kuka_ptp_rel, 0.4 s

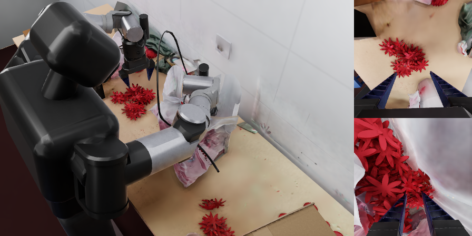R joints -82 -12 67 -39 -72 63 -118, 507 27 82, 20 22 -96, 95 -28 13, 41. L joints -60 68 -61 -72 88 74 -10, 422 362 111, 0 0 -100, 99 -13 0, 95. Camera -114 -619 1141, 40 52 -75, 80 -61 0

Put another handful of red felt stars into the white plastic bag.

R: PTP_REL {A1 -0.24, A2 -2.24, A3 0.00, A4 -4.41, A5 0.06, A6 1.54, A7 1.87}
R: GRIP(64.1)
L: PTP_REL {A1 2.56, A2 0.24, A3 -0.05, A4 -1.08, A5 -0.89, A6 -3.34, A7 -21.75}
L: GRIP(83.8)
